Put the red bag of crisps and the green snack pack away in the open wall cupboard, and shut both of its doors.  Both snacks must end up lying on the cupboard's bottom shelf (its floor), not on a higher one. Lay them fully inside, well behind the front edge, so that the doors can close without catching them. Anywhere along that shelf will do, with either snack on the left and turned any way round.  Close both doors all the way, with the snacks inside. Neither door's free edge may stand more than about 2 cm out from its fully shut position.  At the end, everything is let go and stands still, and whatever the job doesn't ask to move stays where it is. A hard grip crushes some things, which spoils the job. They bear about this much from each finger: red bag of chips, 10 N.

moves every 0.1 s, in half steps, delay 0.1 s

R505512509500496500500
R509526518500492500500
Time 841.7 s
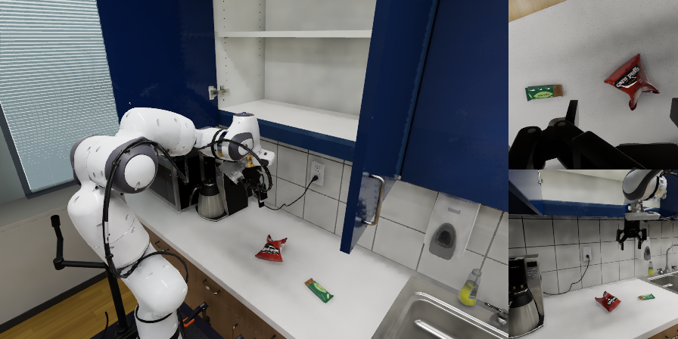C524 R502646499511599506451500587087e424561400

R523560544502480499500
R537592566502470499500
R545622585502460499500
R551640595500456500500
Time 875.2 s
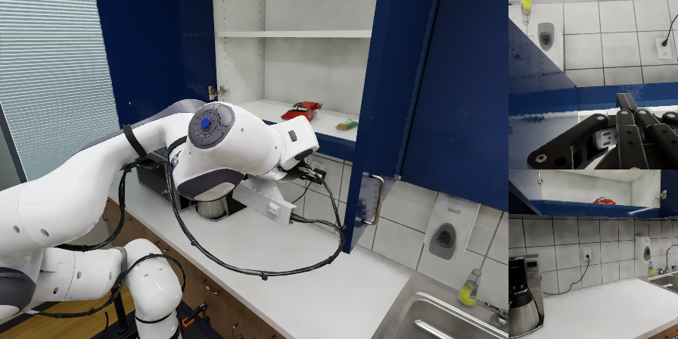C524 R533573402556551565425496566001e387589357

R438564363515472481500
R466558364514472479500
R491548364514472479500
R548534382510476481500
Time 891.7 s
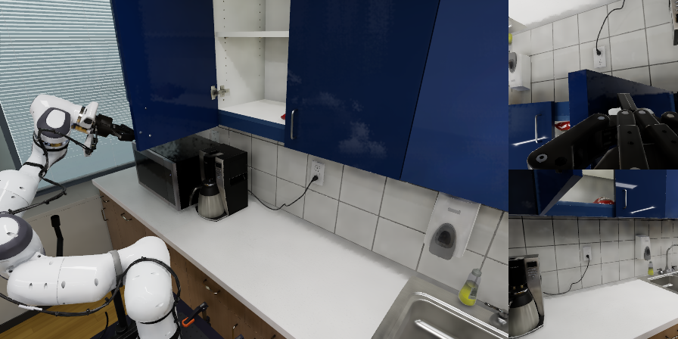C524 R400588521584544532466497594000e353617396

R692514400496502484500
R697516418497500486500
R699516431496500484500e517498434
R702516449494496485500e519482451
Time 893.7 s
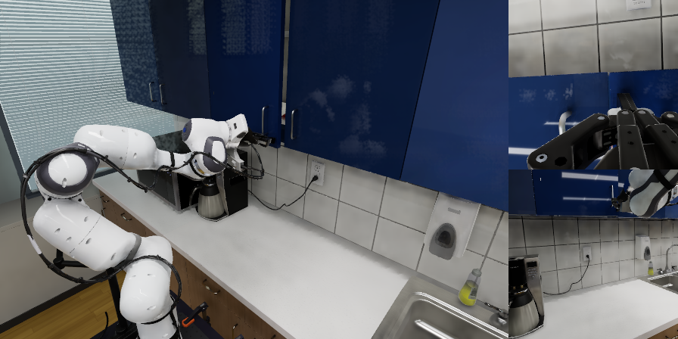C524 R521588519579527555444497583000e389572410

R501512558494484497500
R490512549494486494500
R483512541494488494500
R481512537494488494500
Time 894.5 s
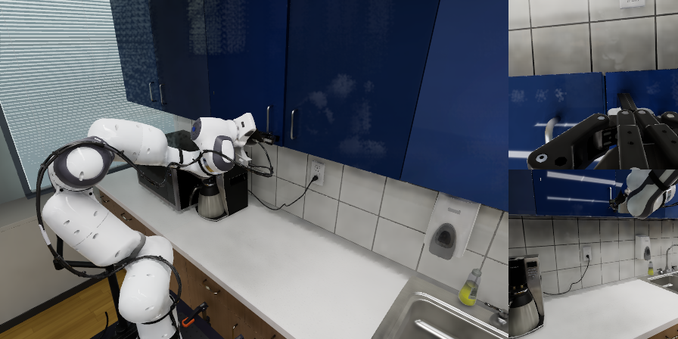C524 R524588524577527558440498580000e396569412

R488510520497494499500
R495504512
hold
hold
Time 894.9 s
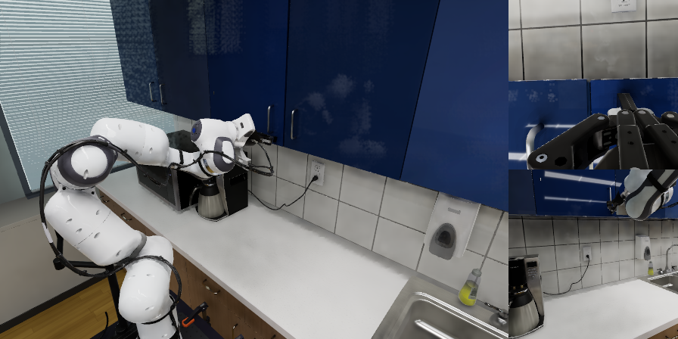C524 R522590527575528560437500578000e397568413

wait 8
R493502490
R486502482
R469506462
R449510443
R431518421498500501529
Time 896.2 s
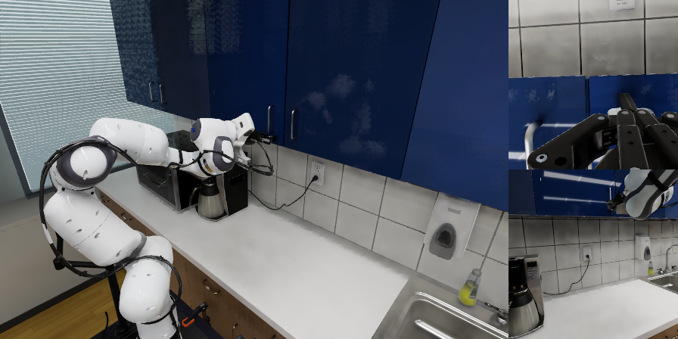C524 R521589527575527561437499578000e396568411

R419522407497502499529
R418524401497502499540
R420526400497504499540
R432526410498504501540
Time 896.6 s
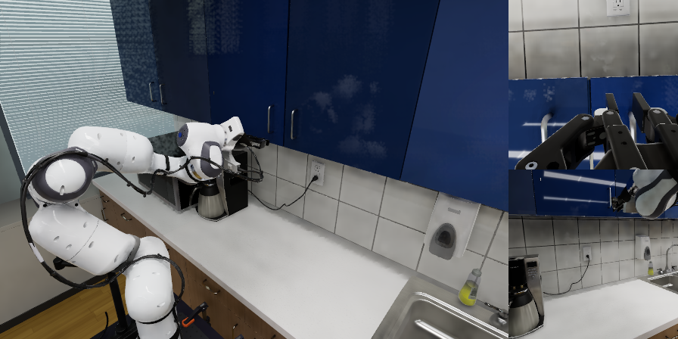C524 R511590518574527562436499577026e389572400

R441526418498504501540
R457522437499504503540
R471520450499504503537
R483518464499504503528
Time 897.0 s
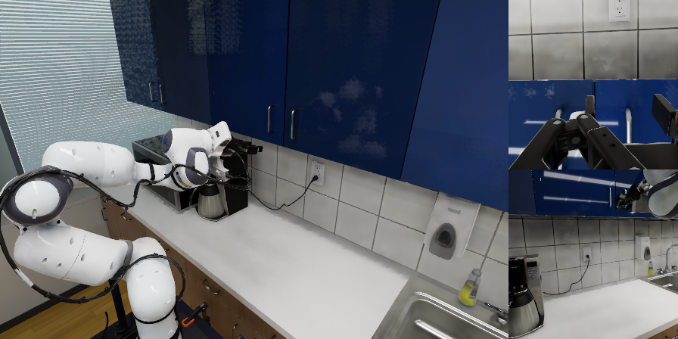C524 R503591509575526561436501577063e381578390

R490516473500502504519
R494514480500502504510
R494514485
R495514487
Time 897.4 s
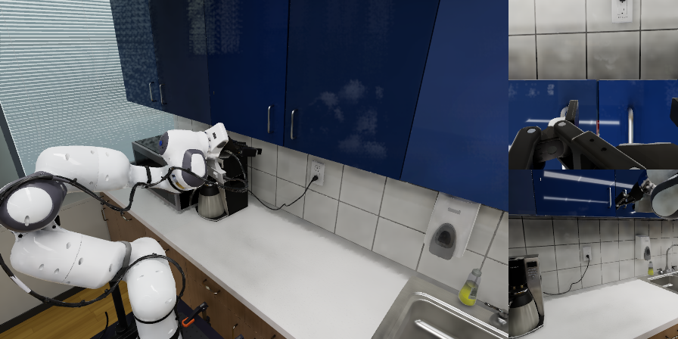C524 R502592507575526561437501578087e379580388

R495514487
R494512489
R495508491
R497504495
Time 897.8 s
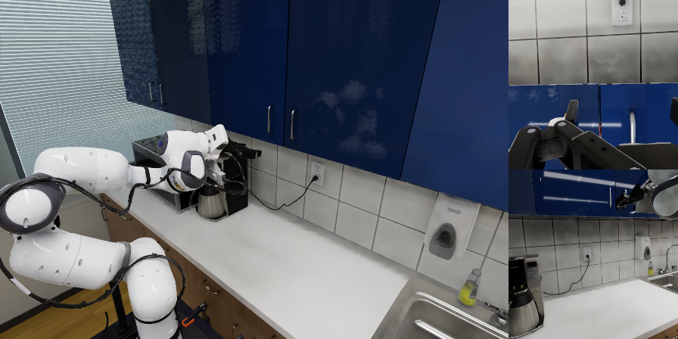C524 R502593506575527560437500578087e379581387

hold
hold
hold
hold
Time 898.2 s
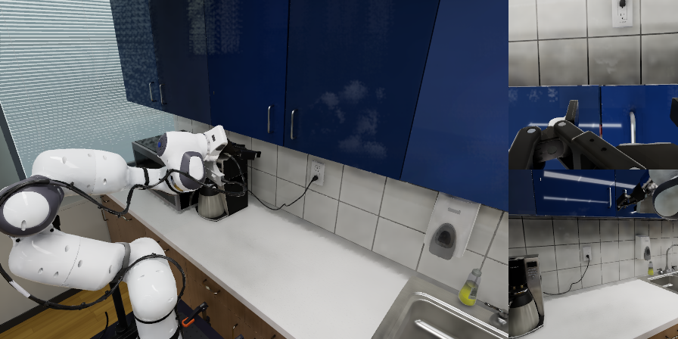C524 R501594505575528560437500578087e379581386

hold
hold
hold
hold
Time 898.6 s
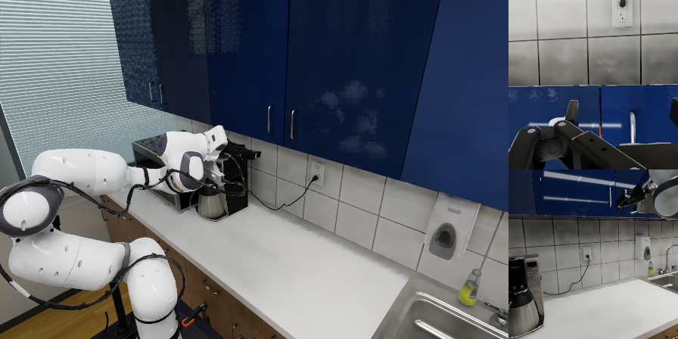C524 R501594505575528560437500578087e379581386

hold
hold
hold
hold
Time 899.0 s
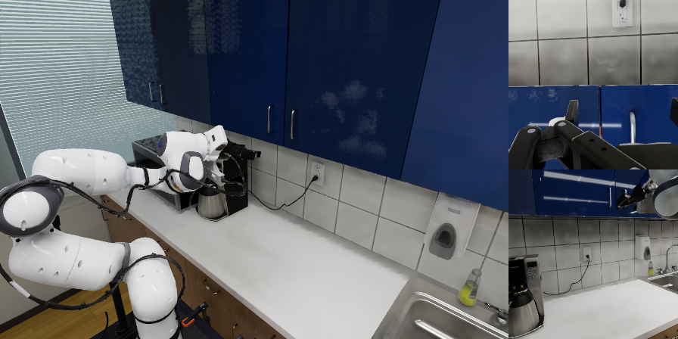C524 R501594505575528560437500578087e379581386

hold
hold
hold
hold
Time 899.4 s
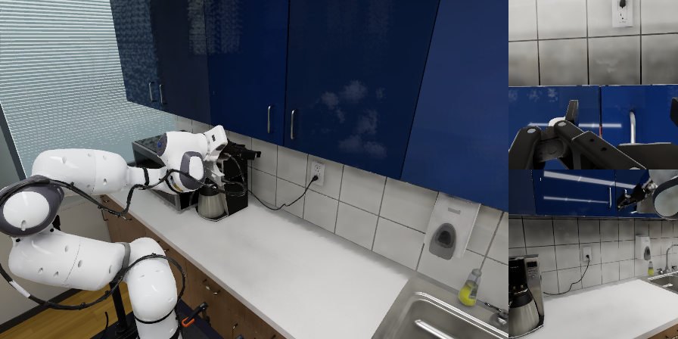C524 R501594505575528560437500578087e379581386

hold
hold
R501496502
R501496502
done
